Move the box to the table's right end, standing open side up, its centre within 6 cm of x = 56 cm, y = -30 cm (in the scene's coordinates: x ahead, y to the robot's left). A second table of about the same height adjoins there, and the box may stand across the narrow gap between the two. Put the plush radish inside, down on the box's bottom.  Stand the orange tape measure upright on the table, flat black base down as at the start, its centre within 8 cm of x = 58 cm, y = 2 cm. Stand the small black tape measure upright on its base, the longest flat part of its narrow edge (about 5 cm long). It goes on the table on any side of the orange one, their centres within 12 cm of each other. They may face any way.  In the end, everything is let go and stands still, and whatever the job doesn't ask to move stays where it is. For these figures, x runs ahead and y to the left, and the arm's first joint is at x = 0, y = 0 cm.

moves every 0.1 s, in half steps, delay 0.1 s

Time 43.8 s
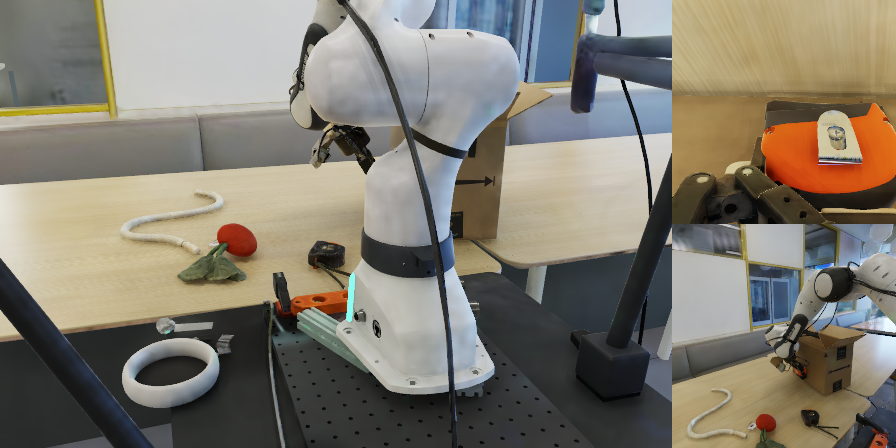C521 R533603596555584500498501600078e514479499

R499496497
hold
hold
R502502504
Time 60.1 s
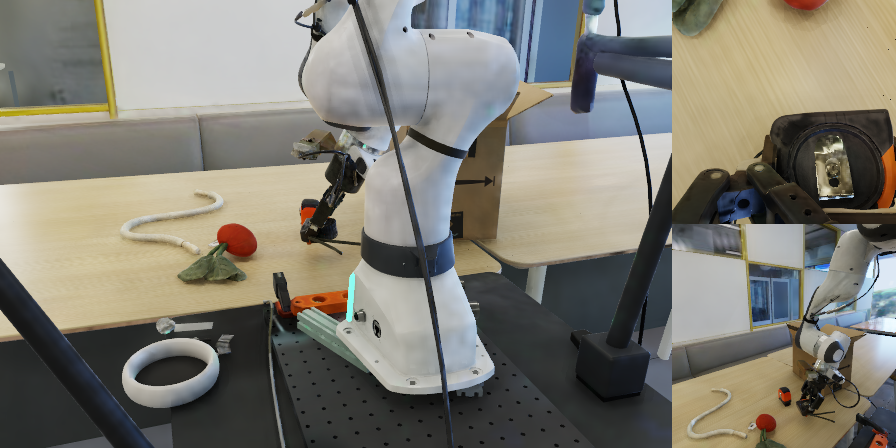C521 R488602525456590508518500598068e517446466

R445452543494488479490
R463472538497492483490
R446470567496496485490
R425464595497498486490
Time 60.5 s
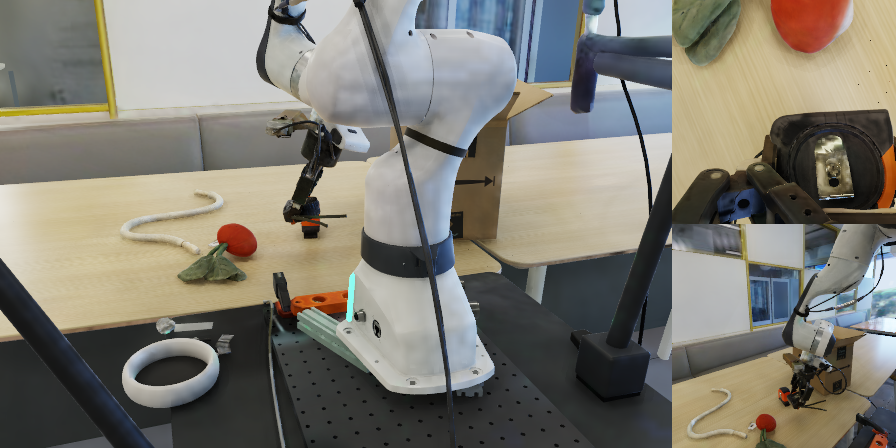C521 R481595529464593503512501599068e515443460

R426476609494496477490
R429494611489494469490
R452530602486492452490
R469560597483492438490
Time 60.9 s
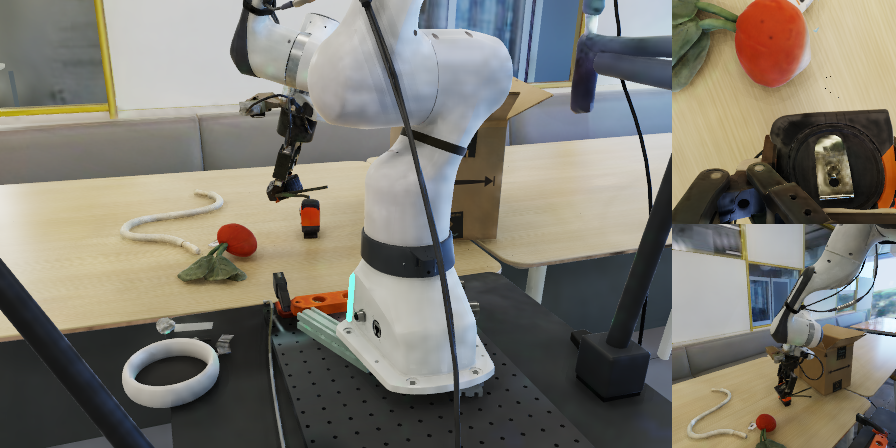C521 R472588541477597499508503600068e511445462

R484578590485492428490
R489584589489494423490
R490582587495496420490
R491576585500498416490
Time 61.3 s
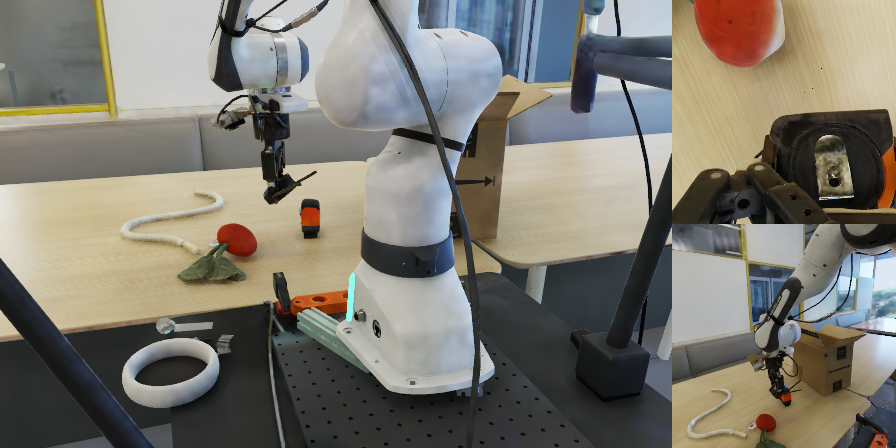C521 R472595549513599491506508599068e498454470

R492570581506498415490
R493566579509498415490
R491564578509498415490
R493564577510498413490
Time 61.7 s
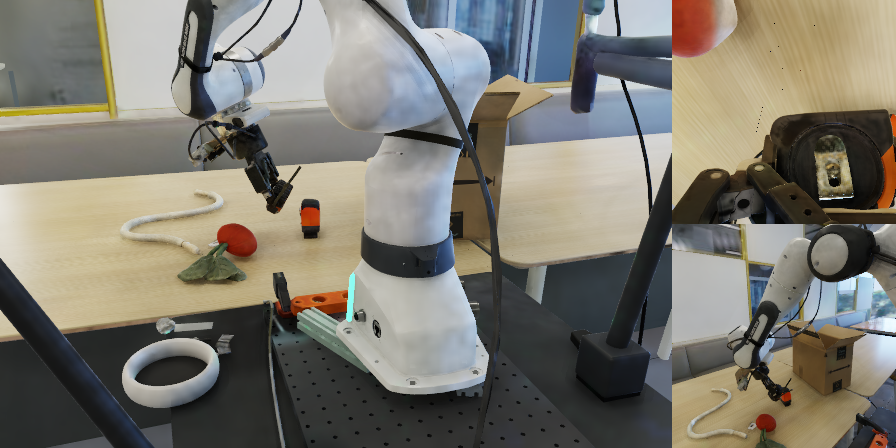C521 R473600555551586491509504599068e480471475

R490560573509498425490
R487560566510496435490
R487550552507496457490
R488540540505494474490
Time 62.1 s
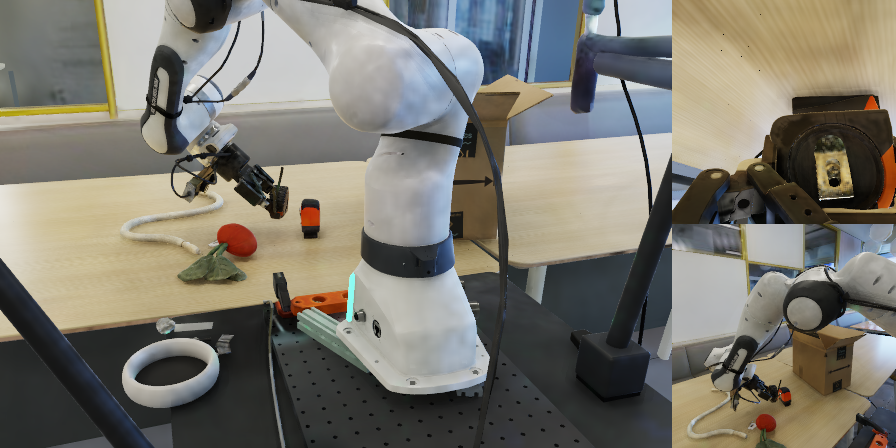C521 R473605561576565493511498599068e468490478

R488528528503494485490
R490518519501496491490
R490516512499496494490
R489518509499496494490
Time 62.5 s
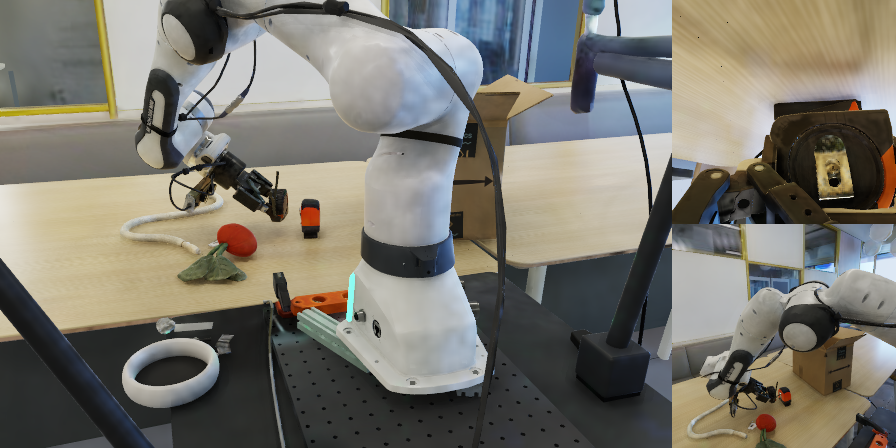C521 R473606564579562494510496599068e466498479

R492522509
R494520506
R497514505
R498504503
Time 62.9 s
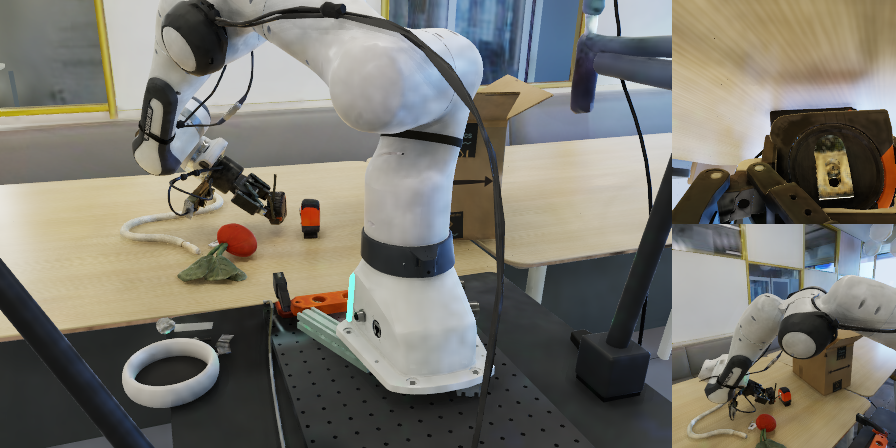C521 R472609565580559496509496600068e466502480

R499496502
R500492500
R501494498
R502496497
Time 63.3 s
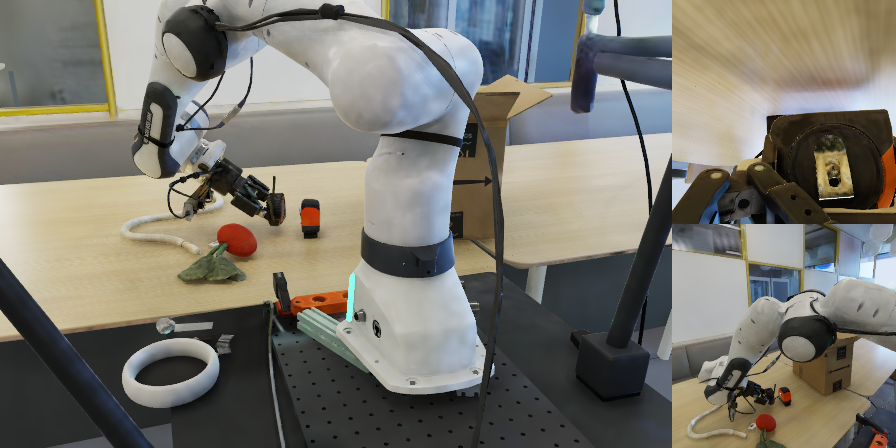C521 R472609565580559496508495600068e465503480

R501496496
R499496494
R499496494
R499496494
R500498493
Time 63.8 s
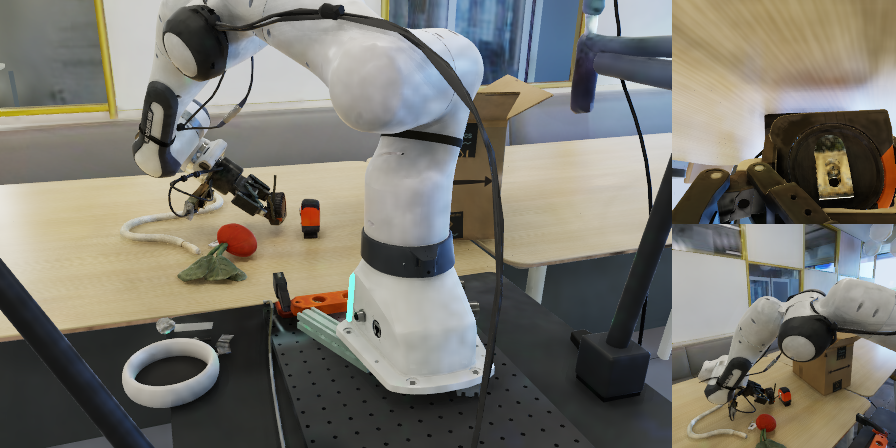C521 R472609566580560496508496600068e466503480

R500500493
R501500491
R503502492
R502502494
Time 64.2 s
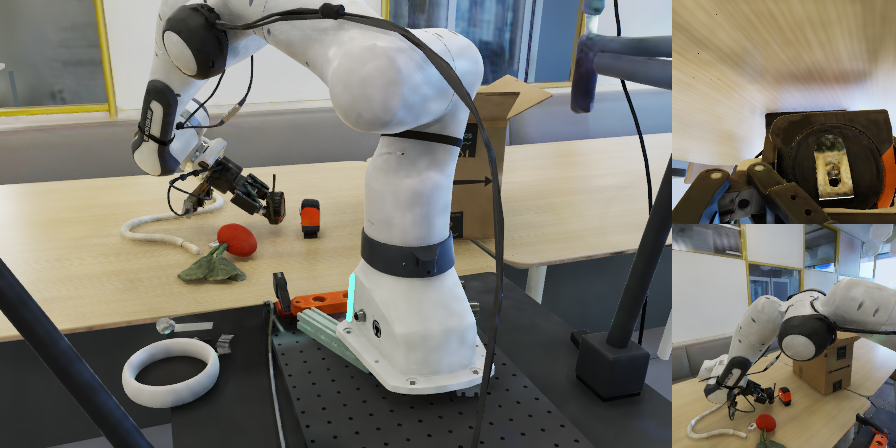C521 R472609565580560496508496600068e466502480

R502500497
hold
hold
hold
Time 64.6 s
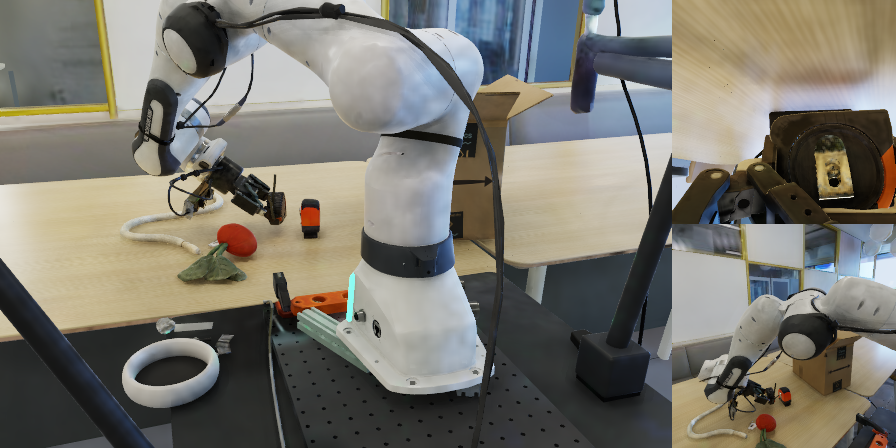C521 R472608565580560495509497600068e466502480

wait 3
R499514502
R499526502
R499530502
R499534504
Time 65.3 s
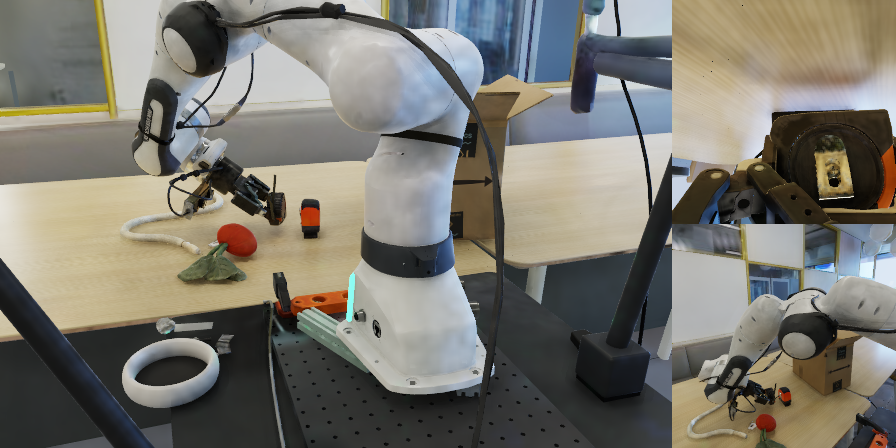C521 R472609564580560495509497600068e466502480

R500534507
R501532510
R498528511
R498524511
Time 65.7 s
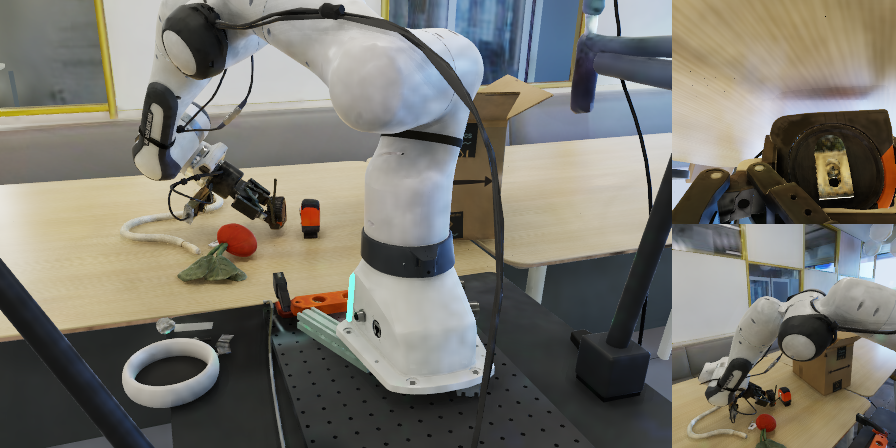C521 R472611563580559495508498600068e465503480

R497520512
R497518512
R497518512
R497518512
R495516511
R496514509
